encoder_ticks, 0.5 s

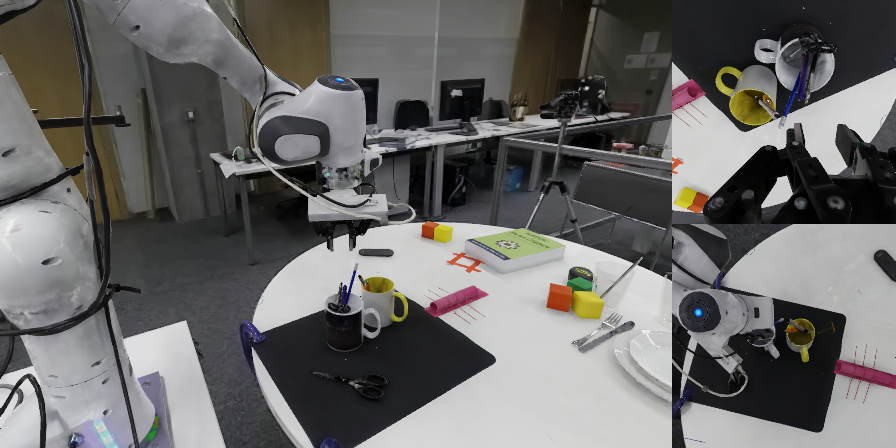R joints 1 -10 1 -146 27 142 -82, 474 58 242, 14 27 -95, -89 45 0, 36. Camera 125 -579 576, 44 82 -37, 88 -48 -3
2055,1936,2064,388,2358,3665,1114,36

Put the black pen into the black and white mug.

2020,1990,2205,504,2039,3638,1574,36
